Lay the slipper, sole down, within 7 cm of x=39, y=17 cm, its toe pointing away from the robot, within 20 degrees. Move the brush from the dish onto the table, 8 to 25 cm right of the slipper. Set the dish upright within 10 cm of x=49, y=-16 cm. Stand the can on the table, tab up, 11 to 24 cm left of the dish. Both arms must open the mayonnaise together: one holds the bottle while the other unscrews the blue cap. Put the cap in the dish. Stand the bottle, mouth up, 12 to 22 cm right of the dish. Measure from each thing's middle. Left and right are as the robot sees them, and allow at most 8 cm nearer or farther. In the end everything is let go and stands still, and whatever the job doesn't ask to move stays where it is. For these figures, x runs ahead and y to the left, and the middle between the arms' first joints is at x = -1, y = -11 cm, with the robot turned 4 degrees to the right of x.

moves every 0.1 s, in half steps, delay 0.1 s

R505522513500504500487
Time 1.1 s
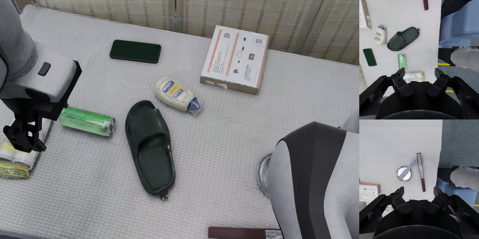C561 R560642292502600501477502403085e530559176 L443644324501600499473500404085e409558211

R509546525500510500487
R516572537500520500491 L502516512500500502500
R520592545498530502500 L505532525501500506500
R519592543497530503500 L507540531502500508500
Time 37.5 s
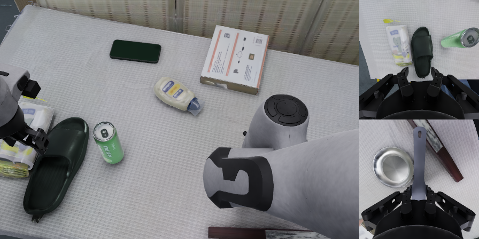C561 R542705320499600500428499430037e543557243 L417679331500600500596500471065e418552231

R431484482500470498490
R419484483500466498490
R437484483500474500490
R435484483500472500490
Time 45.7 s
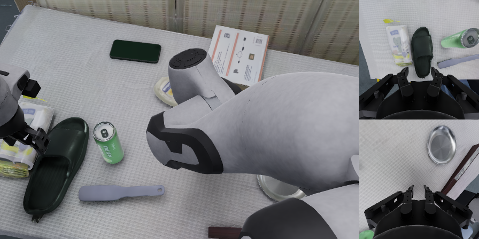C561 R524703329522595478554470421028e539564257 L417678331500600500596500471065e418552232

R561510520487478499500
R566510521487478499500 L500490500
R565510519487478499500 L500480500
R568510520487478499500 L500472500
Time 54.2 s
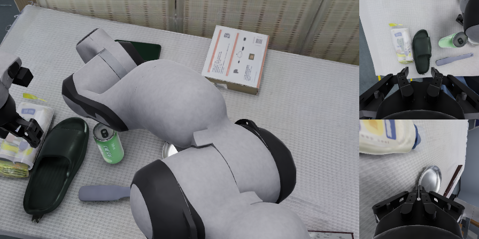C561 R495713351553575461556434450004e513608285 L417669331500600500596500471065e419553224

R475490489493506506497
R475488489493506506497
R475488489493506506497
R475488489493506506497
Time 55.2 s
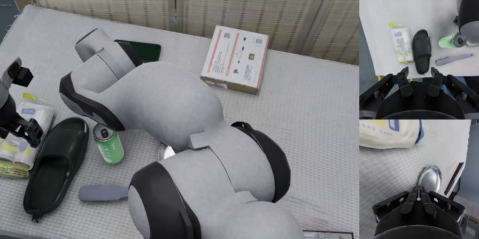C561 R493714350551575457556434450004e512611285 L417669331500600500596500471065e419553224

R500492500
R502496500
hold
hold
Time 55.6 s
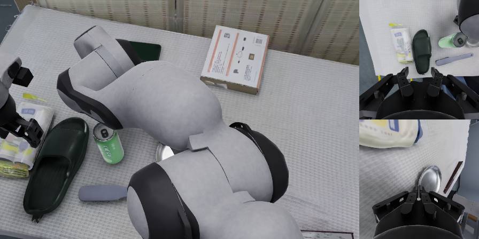C561 R492713350550575456556434450004e512611285 L417669331500600500596500471065e419553224

hold
hold
hold
hold
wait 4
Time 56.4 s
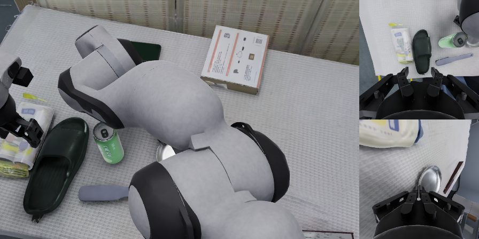C561 R492713350550575456556434451004e512612286 L417669331500600500596500471065e419553224

hold
R502498498500500500519
R503496497500500500519
R504494499500500500516
R504494499502500500507
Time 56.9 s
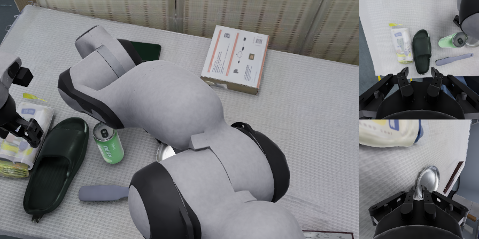C561 R492713350550575456556434451019e512612286 L417669331500600500596500471065e419553224

R494478509
R486462521
R486456532502494502500
R489456537503490503500
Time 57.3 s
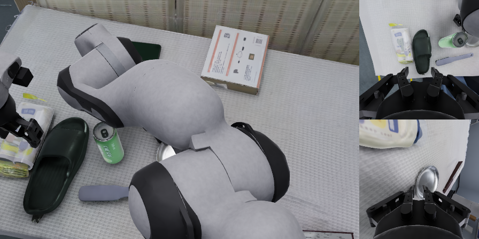C561 R492711351549575456556434451022e512611286 L417669331500600500596500471065e419553224

R494466540506478509540
R502474538507468513540
R506478540510458518540
R512478538512452520540
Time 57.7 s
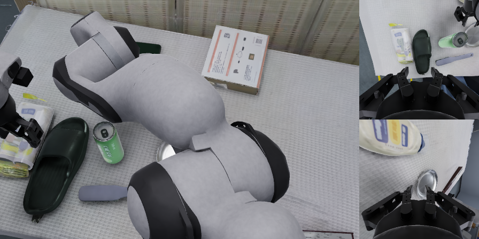C561 R490707356548578461565438456040e512610285 L417669331500600500596500471065e419553224

R519476533513448522540
R522474528513446522531
R525474523513446522521
R527476521513446522512
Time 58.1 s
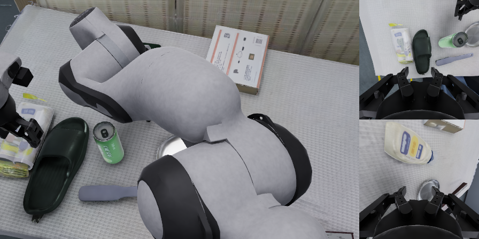C561 R491705362545586476581449470078e517601283 L417669331500600500596500471065e419553224

R527476519513446522500
R527478519513446522500
R527478519513446522500
R525478519513446522500
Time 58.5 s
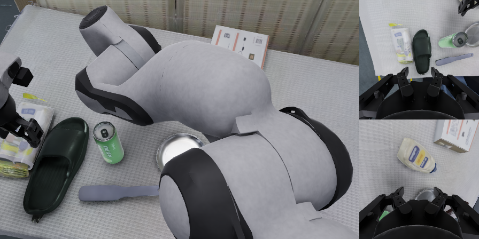C561 R493703367538592491592461490085e524591280 L417669331500600500596500471065e419553224

R525480519513446522500
R523480520513446524500
R523480520513446524500
R523480520515446523500
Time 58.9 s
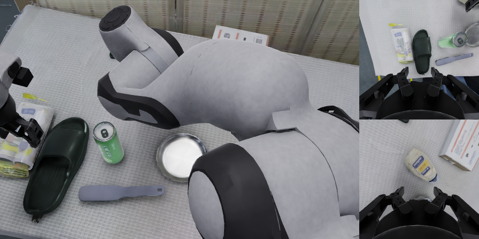C561 R495701372526597504596474513085e531585277 L417669331500600500596500471065e419553224

R523480520515446521500
R520480518515446521500
R518482519513448522500
R516482519513448524500
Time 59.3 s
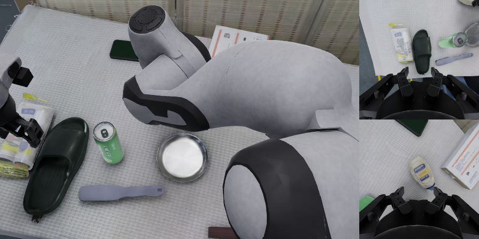C561 R498699376511598514592485536085e540581275 L417669331500600500596500471065e419553224

R515482521511448524500
R513484522512448526500
R509486523510450527500
R505492525510450529500
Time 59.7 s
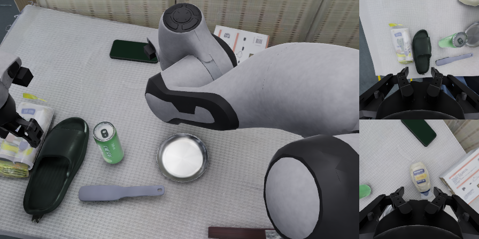C561 R501696380496598520580491559085e549581274 L417669331500600500596500471065e419553224

R503496526510454529500
R499500525508460527500
R497502523507468523500
R495502526506478519500
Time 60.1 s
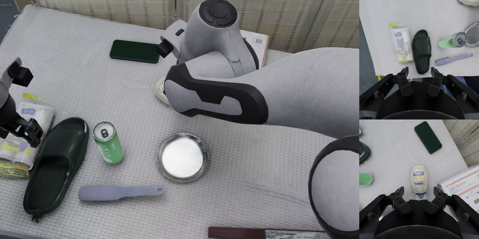C561 R504694383481596521566497575085e559583274 L417669331500600500596500471065e419553224

R492500528505484515500
R492498530505488513500
R491498526502492510500
R492502520502496508500
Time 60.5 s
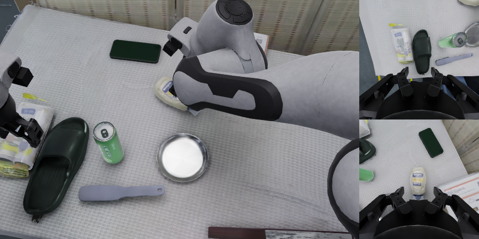C561 R505693385474594521559498581085e564586274 L417669331500600500596500471065e419553224

R493504514499498506500
R494506509499498506500
R493506508
R495506507
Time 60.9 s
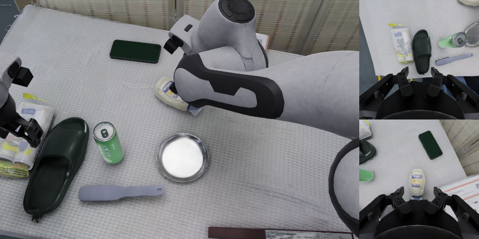C561 R505693386473594521558498582085e564587275 L417669331500600500596500471065e419553224

R497504505
R497504505
hold
hold
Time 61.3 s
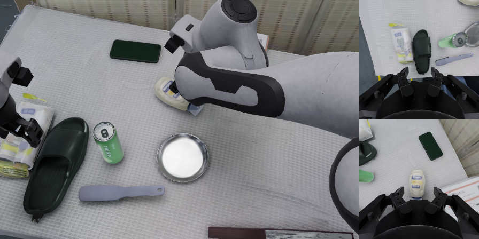C561 R504693387471593521558500582085e565589275 L417669331500600500596500471065e419553224

hold
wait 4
R503516493502502502500
R502534489505504505500
R503560483508504509500
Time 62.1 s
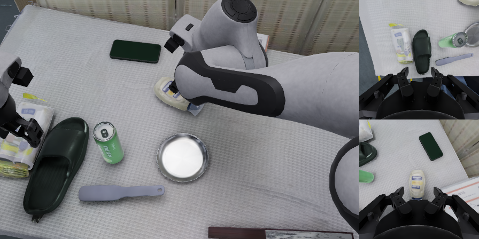C561 R504694387470593521558500582085e565590276 L417669331500600500596500471065e419553224

R503582477508506510500
R504594481508504509500
R503596487507502505500
R498582498506500501500
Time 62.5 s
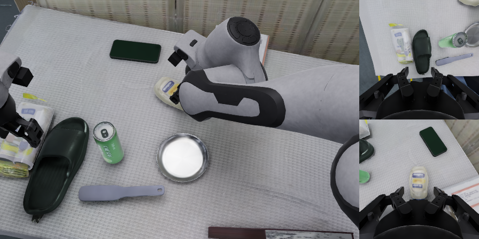C561 R504704384466591523560502580085e567593277 L417669331500600500596500471065e419553224

R490570508508500498500
R476548521507498496500
R468532531507500496500
R465518538507500496500
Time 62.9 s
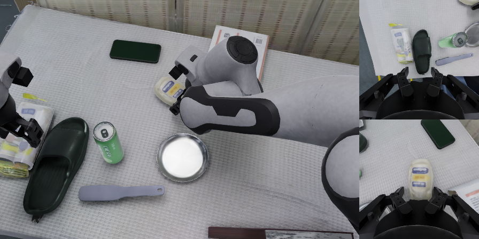C561 R503714383465591522559503580085e567599281 L417669331500600500596500471065e419553224

R469510539507500496500
R477508536505502497500
R482508530505502495500
R487510525503504495500
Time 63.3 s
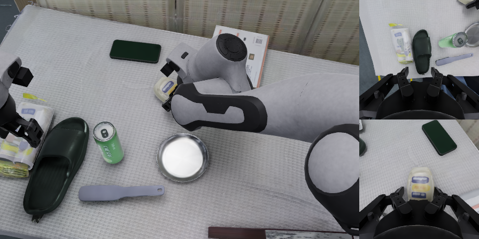C561 R497714387464590524558502581085e564602283 L417669331500600500596500471065e419553224

R492510518503504495500
R497510515501504496500
R500508510501504496500
R504506509501504496460
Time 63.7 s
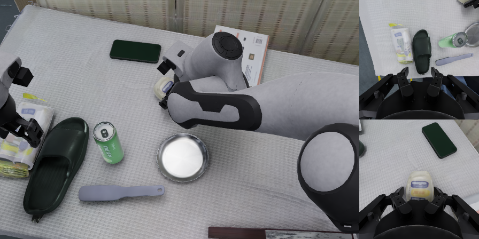C561 R496715389464590524558502582085e562603284 L417669331500600500596500471065e419553224

R502504508501504496460
R501500506501504496460
R501498504501504496460
R500496502501504496460
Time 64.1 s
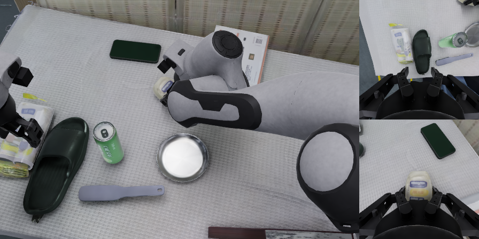C561 R496714390464590524558501581067e562603284 L417669331500600500596500471065e419553224

R502494502501502496460
R502494502501502496460
R502494502501502496460
R502494502
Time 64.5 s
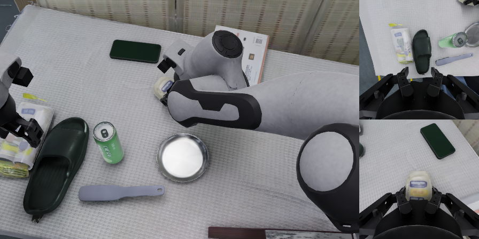C561 R496714390464590524559502581066e562603284 L417669331500600500596500471065e419553224

R502494502
R502494502
R502494500
R502494500
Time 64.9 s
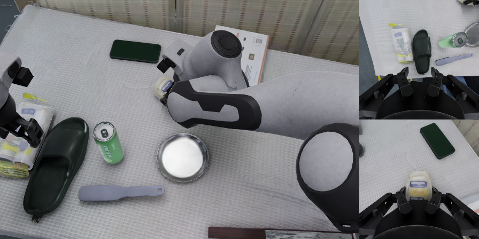C561 R496714390465590525559501581066e562603284 L417669331500600500596500471065e419553224

R502494500
R502494500
R504496499
hold
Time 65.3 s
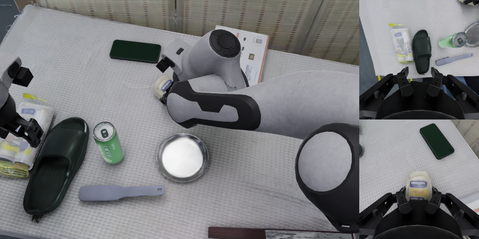C561 R496714390465590525559500581066e562603284 L417669331500600500596500471065e419553224

hold
hold
R499502496
R497502497
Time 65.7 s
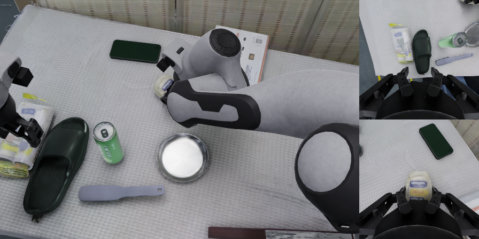C561 R496713390466591525559500580066e561602284 L417669331500600500596500471065e419553224

R497500497
hold
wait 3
R500478500
R500458500
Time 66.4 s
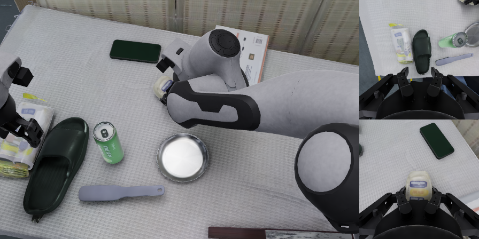C561 R496714390466591525559500581066e561602284 L417669331500600500596500471065e419553224

R503442495492508500490
R504434489484512501490
R510434478472522504490
R516438470464528506490
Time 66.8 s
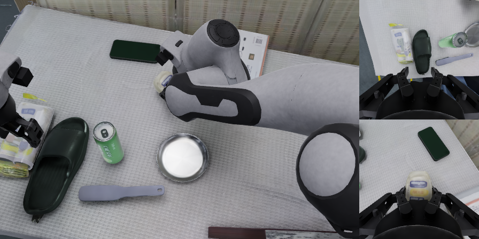C561 R497707390469592523562502578066e561598282 L417669331500600500596500471065e419553224

R525450462460532504490
R529458461456534505490
R530468459457536507490 L523498501500506500500
R530474457457536509490 L545498501500512500500
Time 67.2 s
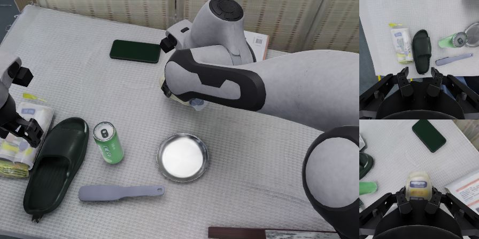C561 R501700384472596510574515565066e560592279 L417669331500600500596500471065e419553224

R528482457457536509490 L574498501500524500500
R527486455455536510490 L590498499500536500500
R527488455455538510490 L598498500500544502500
R528490457457538509490 L600498499500550502500
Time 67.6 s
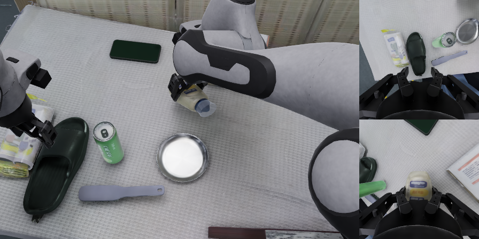C561 R507698377472596494585528545066e561589277 L427668331501600500591499460065e418553224

R528492459457538509490 L598498500500552502500
R528492459457536509490 L598498502500554500500
R528492459457536509490 L597498502500554500500
R526492460457536509490 L597498504500554500500
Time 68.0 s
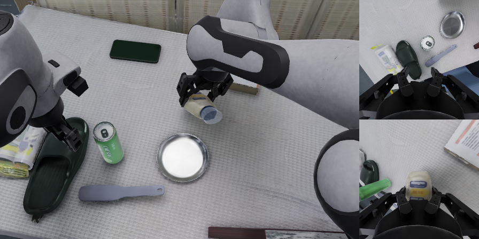C561 R513698369469593479591535521066e562590277 L441668330501600500578500437065e416553226

R524492460455538510490 L597500504500554502500
R524494460455538510490 L599500504500554502500
R523494462455538512490 L599500504500554502500
R521496463456538513490 L601500505500554500500
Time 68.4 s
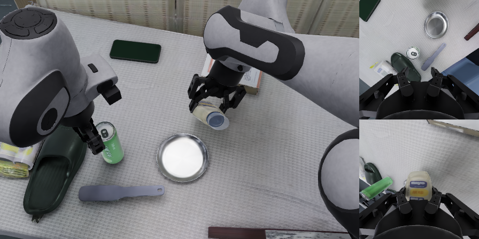C561 R519697361465587465593536495066e564590277 L455667330500600500557500418065e417552231

R519498465456538513490 L599502505500554500500
R519500465456538513490 L599502505500554500500
R517502466458538515490 L601502505500554500500
R518500468458538515490 L602502507500554500500
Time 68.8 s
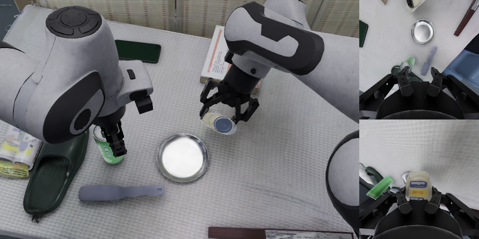C561 R525696353458578455590532470066e567591276 L469667330500600499533500405065e418551237

R518500468456540515490 L604502507500556500500
R518498468456540515490 L604502507500556500500
R518498468456540515490 L602502507500556500500
R518496468458540515490 L602500507500554500500
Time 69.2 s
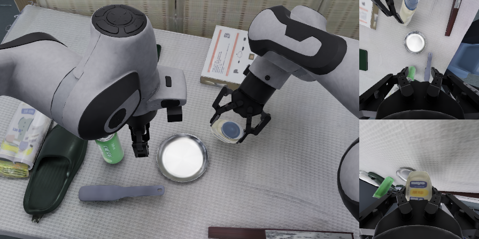C561 R530696346448568448582523447066e571593275 L484666330500600499505499400065e422551243

R518496468458540515490 L602500507502554500500
R517496466458540515490 L601500505502554502500
R517498464458538515490 L599500505502556502500
R516500462458538515490 L598500508503556503500
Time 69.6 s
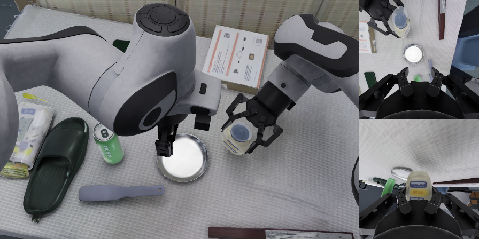C561 R536696340437557447569510429066e576594274 L499666330501600499478499402065e427551250

R516502462468530515490 L596500510503556503500
R516502462477524515490 L596498510503556503500
R513514465486516513490 L596498508503558505500
R509522467493510514490 L595498506501558506500
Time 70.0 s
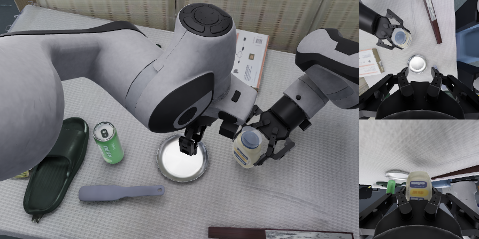C561 R542697333429548448559498419066e580595272 L513666331503600499452501412065e433553257

R500516480497506513490 L595496506501558506500
R490510492501504512490 L596496508501556506500
R484502503502502512490 L567496508503540505500
R483500508505502513490 L561496509503534505500
